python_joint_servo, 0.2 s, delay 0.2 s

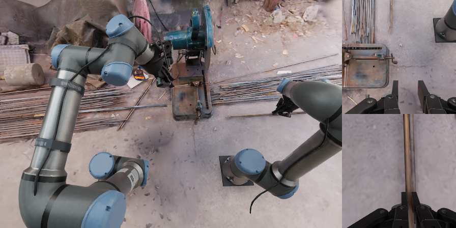R joints -126 -109 -117 -58 109 -129, 337 -629 143, 1 40 -92, 100 0 1, 8. L joints -99 -66 -100 -99 61 78, 279 18 559, 0 -50 -86, -100 0 0, 28. Camera -196 35 1200, 46 -2 -89, -3 -100 1
right.servo_j([-2.193, -1.910, -2.044, -1.009, 1.908, -2.251])
right.gripper.move(0.008)
left.servo_j([-1.736, -1.150, -1.745, -1.722, 1.056, 1.365])
left.gripper.move(0.028)

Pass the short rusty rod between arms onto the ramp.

right.servo_j([-2.249, -1.963, -2.068, -0.951, 1.892, -2.307])
right.gripper.move(0.000)
left.gripper.move(0.027)
